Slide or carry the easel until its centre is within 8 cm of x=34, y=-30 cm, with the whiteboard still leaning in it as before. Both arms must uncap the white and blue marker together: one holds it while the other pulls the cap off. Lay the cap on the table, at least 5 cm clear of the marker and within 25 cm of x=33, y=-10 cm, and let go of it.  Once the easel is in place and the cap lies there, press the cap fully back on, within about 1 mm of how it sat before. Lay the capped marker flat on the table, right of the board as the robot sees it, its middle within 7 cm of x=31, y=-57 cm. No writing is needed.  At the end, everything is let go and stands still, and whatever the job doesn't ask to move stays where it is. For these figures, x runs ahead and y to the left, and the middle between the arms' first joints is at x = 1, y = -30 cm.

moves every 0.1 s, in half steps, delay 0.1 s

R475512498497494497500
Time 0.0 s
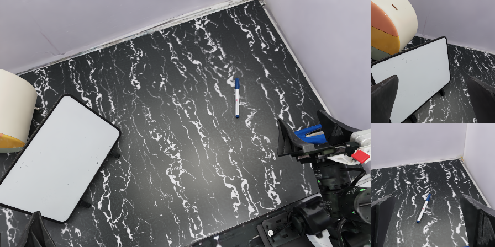C570 R560633303480484597598506521089 L422624250470493595591468527090

R450524497494488494500
R417540494489482490495
R410548498486486485495
R404548502487490483491
R397544504490492486495
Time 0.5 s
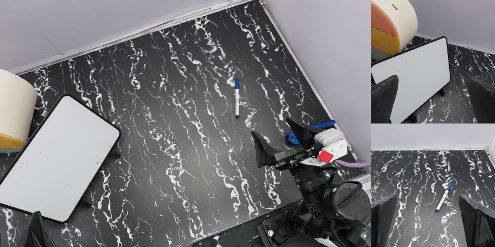C570 R539645300459500591591499541082 L422624250470493595591468527090

R387542502489488488492
R375540500490482492495
R364534494490476499492
R356524493488474504495
R343512489486470510492
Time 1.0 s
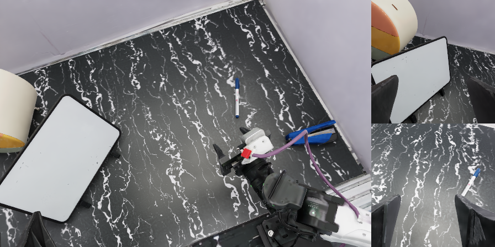C570 R517666299451524584583483553071 L422624250470493595591468527090

R328496488486466516495
R318488486485464518492
R314492485483462517495
R313500482480462514492
R314510479480460510495
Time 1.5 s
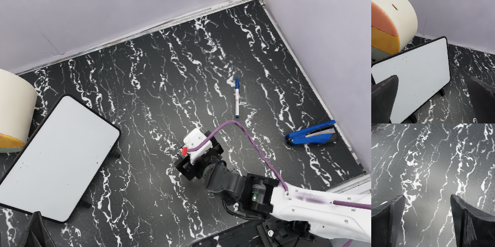C570 R491676298440538570571485569062 L422624250470493595591468527090

R317514477478460507492
R320518474477460505495
R339518475478462503494
R359520473479466499500
R385518472482470498500
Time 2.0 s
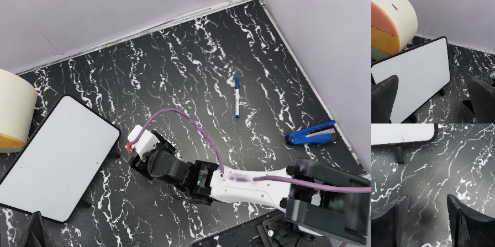C570 R462685297429549551555493583052 L422624250470493595591468527090

R401516473484474497500
R431502478489480500500
R456490480493486502500
R474480484496492505500
R477474488498494506500
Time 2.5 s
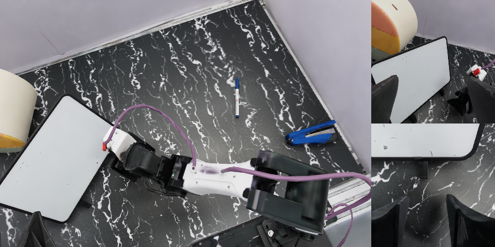C570 R453691295428556541548497588052 L422624250470493595591468527090

R474470491499496508500
R473468493499496508500
R475470493501496509500
R485482495500498506500
R497494497
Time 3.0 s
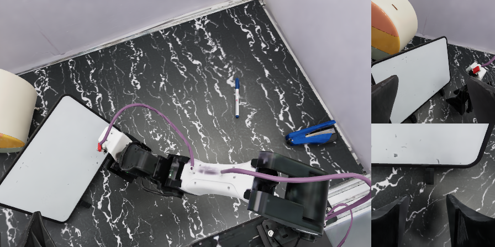C570 R450688294426554540546498589052 L422624250470493595591468527090

hold
hold
hold
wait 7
R485510514500500500484
R468522525500500500484
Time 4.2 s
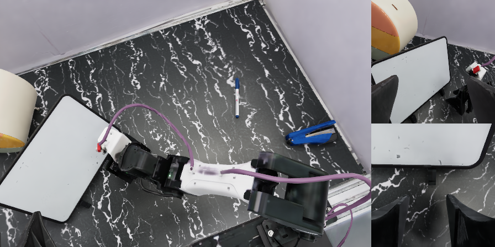C570 R449688294425554539546499589042 L422624250470493595591468527090

R457536531502502501485
R453548530500500500495
R467546527
R477534524
R481514523
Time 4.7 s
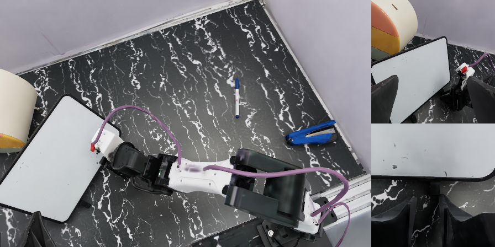C570 R444696295426555538545499589032 L422624250470493595591468527090

R484502520
R489500519
R491502518
R492504516
R494504517
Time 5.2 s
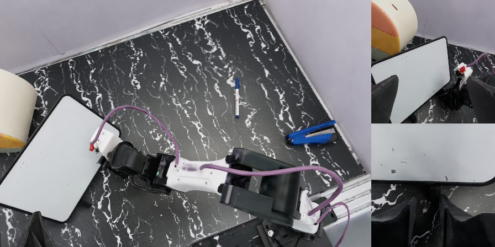C570 R442695296425554539545499589032 L422624250470493595591468527090

R495504515
R499504510
R499502504
hold
hold
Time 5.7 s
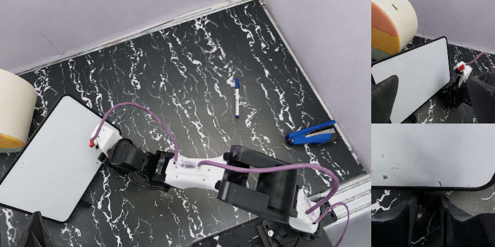C570 R442696298425554539546499589032 L422624250470493595591468527090

hold
hold
hold
R503504499500500500481
R502506501500500500481
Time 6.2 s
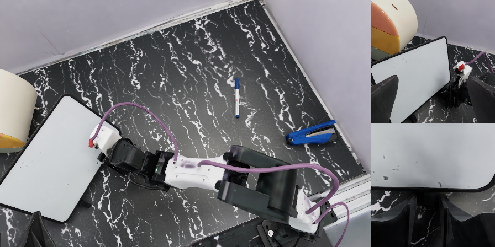C570 R442695298425554539546499589027 L422624250470493595591468527090

R502506501500500500473
R502508501500500500486
R503508499500500500487
R503508499500500500487
R515508501500500500487
R526506505
R546506508
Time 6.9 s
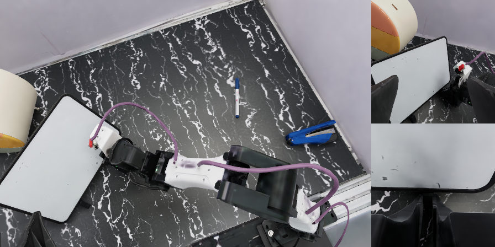C570 R442695298424552539545499589013 L422624250470493595591468527090

R568506511
R594506516
R610508520498504493490
R613506521496504492490
R612506519498502493490
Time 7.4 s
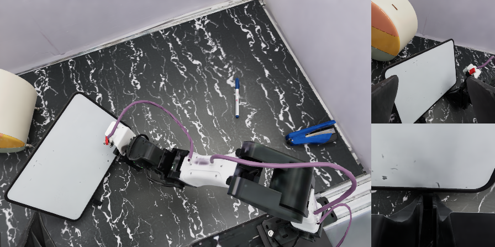C570 R453695301423551539545499589013 L422624250470493595591468527090

R611506516498502493490
R612506514
R610504512
R610504512
R609504511
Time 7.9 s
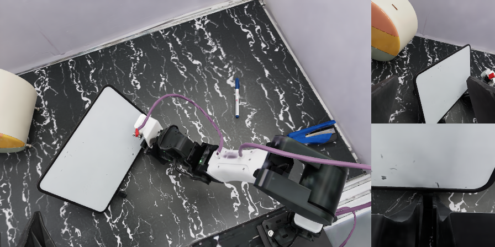C570 R473695306425552540546499589013 L422624250470493595591468527090

R607504510
R604504507
R602504505
R591504501
R579502498
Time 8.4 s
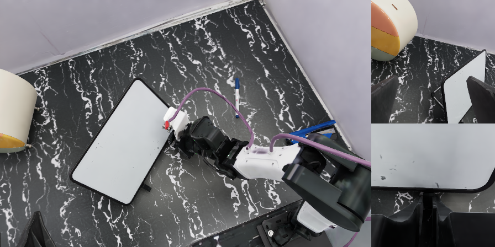C570 R490695310425553541548499588013 L422624250470493595591468527090

R563502495
R554502492
R538502488
R526502486
R517502483498496499520
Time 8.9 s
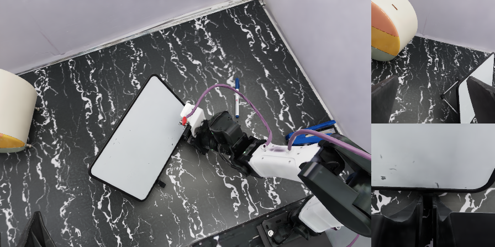C570 R496695312425553541547499588013 L422624250470493595591468527090

R515504482498496499520
R528496476498496499518
R540488472
R561474473498506499500
R574468477496514499500
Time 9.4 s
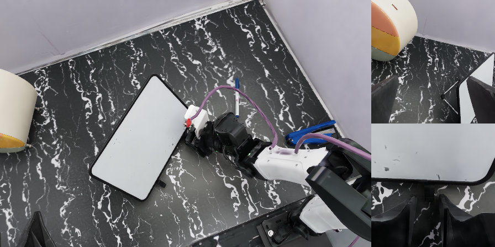C570 R501691310424549542547498588032 L422624250470493595591468527090

R583484500493532495506
R584504521487550493506
R583522542484564490510
R586530550482574491506
R590522557485580495509
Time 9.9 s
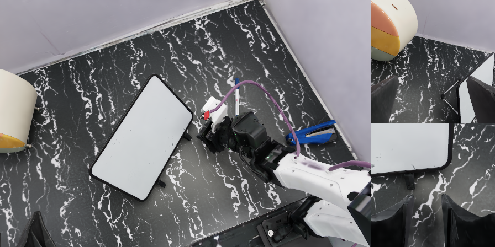C570 R511686315435549558565497576042 L422624250470493595591468527090

R590510564488582498505
R588502569490584499508
R585494573492586499505
R581490576496586501509
R583494572494586500506
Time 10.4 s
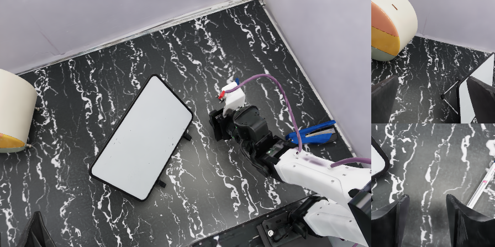C570 R523685328465551579591498542053 L422624250470493595591468527090

R584500562494580498507
R580502556494576498500
R570502542494564498505
R561504532494554498500
R547506517494540498500
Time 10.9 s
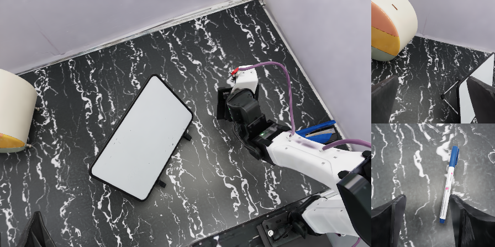C570 R533683339497551586600499504062 L422624250470493595591468527090

R534508506495528496500
R526510499495518496500
R520508497495514496500
R518506498497512497500
R518506498497512497500
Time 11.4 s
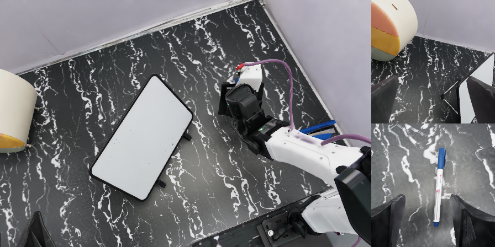C570 R535684340501552585600499499062 L422624250470493595591468527090

R515504499499510497500
R511504500498508499500
R506502500
hold
hold
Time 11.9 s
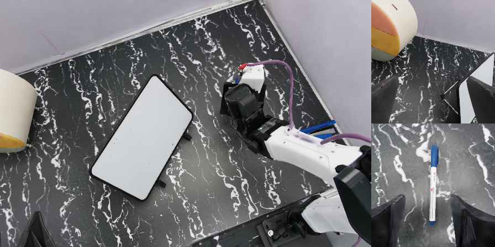C570 R537684339506553585600498494062 L422624250470493595591468527090

hold
hold
R502522511500500500475
R506544524500502500475
R506562525500502500473
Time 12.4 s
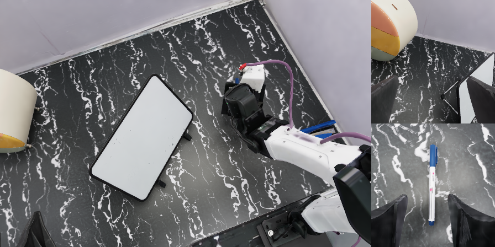C570 R539689341509555583600496492037 L422624250470493595591468527090

R502564524504498501491
R492542516507496505494
R490528509509494505500
R494516500507494505500
R496512494506494502500
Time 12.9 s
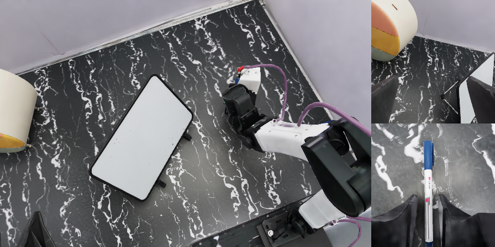C570 R539696344510554584599497490030 L422624250470493595591468527090

R499510491502494501500
R500510489500494500500
R500512487499494497500
R500514487499494497500
R500512487499494497500
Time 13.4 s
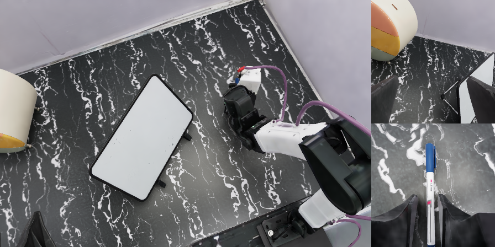C570 R539696344509552585599498490030 L422624250470493595591468527090

R498508493498494499500
R496506494
R498506495
R498506495
R499506496
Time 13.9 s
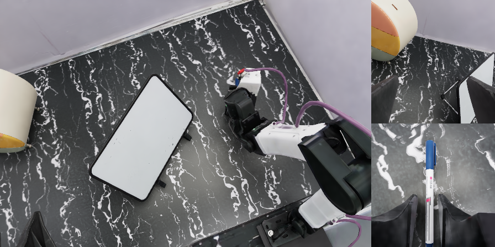C570 R539696344508552585600498492030 L422624250470493595591468527090

R499506496
R501506496
R501504496
R501504496
R501504496
R501504496
R501502496498500499482 L511498506498510506500
R501502496498500499482 L520496509496520511500
R504502495499500497475 L538492518493536521491
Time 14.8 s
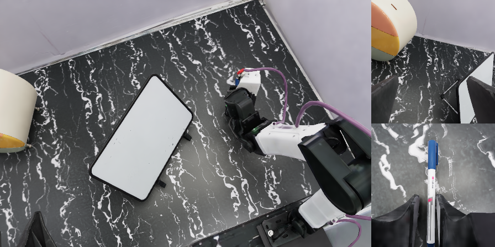C570 R538696344507552585600499493011 L423625251473494596592470524089

R504504495499502497487 L551490524490546528491
R504504495499502497492 L571482527488562534486
R503504497498502499492 L584474528488572538492
R506480496499502497492 L589468525491576543488
R506456496 L591470524490580545492
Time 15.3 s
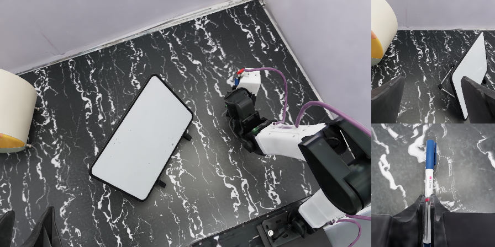C570 R538696344507552585600499493009 L430624256499501600599485501073

R498416482507490492492 L593474520490580545488
R488376479519480490492 L587474518490580545492
R474360472534466487492 L583476517491578543488
R466370458543454481492 L582478514493578544492
R464394447545446474492 L583482512491578543488
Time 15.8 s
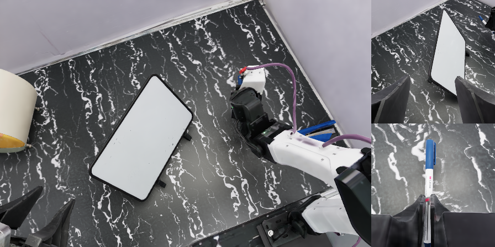C570 R539681336500547588599491505009 L443621263539516591591506459054

R461398448551444471492 L583484506491578543492
R456382457557442476492 L579486505492576542488
R450364461562440480492 L576490502492574542492
R449360459564440482492 L569494497491568537490
R449362452562440480492 L562498492490564535494
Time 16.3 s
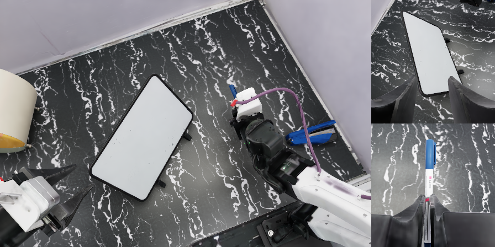C570 R535670323475531592588467535009 L456618270567536565562520425039

R445370446561438479492 L550496484492554529493
R442378441559438477492 L542496479492548523500
R435394437556440473492 L528500474493534514500
R431408431553440470492 L519500471495524507500
R422416428551440469492 L513498471497516501500
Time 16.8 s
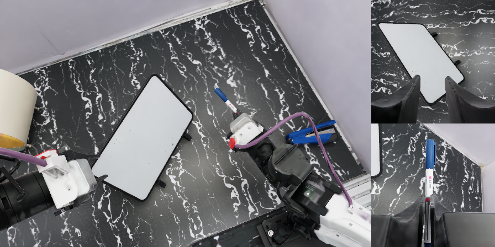C570 R525653311445511583565443550009 L461619272573550547540524412032

R418416426551440471492 L512492472499512497500
R406410424552440474492 L512488477499510496500
R396398423554440479492 L514486479501510496500
R385384423557440484492 L512484483501508496500
R377380422557440488492 L508486488501506496500
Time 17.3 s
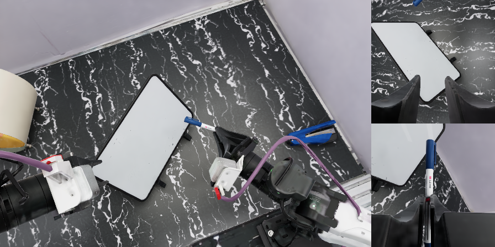C570 R510648296420512558527420553009 L462619270575551543537523410032

R371388422557442488492 L505492493
R367388419556442490492 L501498496
R371388422553444495492
R377390427549446498492
R402394442541456504492
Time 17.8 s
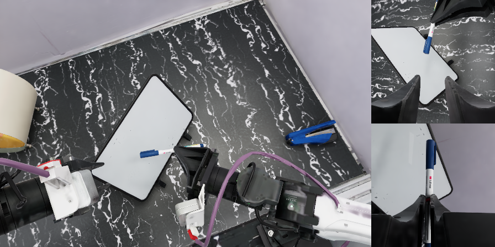C570 R487643283407520530492407536009 L463618269576549542535523409032

R420402450533464508492
R448416467525476513492
R468424478517484517492
R479428486512490519492 L497502501
R482428490510494520492 L497504501
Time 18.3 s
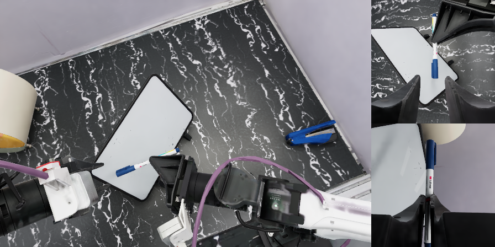C570 R479640278405524518481405524009 L463617269576549542535523409032

R482426491507494522492 L499504502
R481424493506496524492
R483428494505496523492
R489446496504498518492 L497504501
R492466497504498514492 L497502501
